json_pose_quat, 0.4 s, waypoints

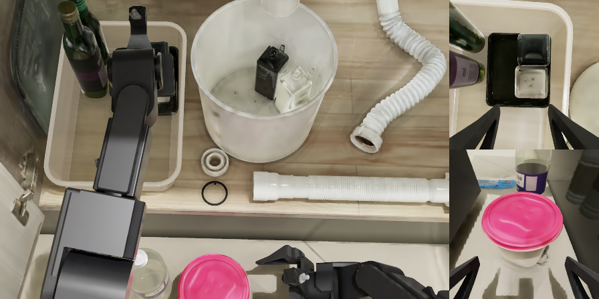R 339 -40 113, 1 92 -40, 100 -1 0, 99. L 648 172 332, 44 5 -90, 9 -100 -1, 54. Camera 107 22 1234, 42 1 -91, 3 -100 0
{"right": {"position": [0.339, -0.040, 0.113], "rotation": [0.384, -0.593, -0.590, -0.390], "gripper": 0.099}, "left": {"position": [0.648, 0.172, 0.332], "rotation": [0.014, -0.973, -0.042, -0.227], "gripper": 0.054}}

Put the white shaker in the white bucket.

{"left": {"position": [0.651, 0.165, 0.337], "rotation": [0.011, -0.973, -0.038, -0.227], "gripper": 0.055}}
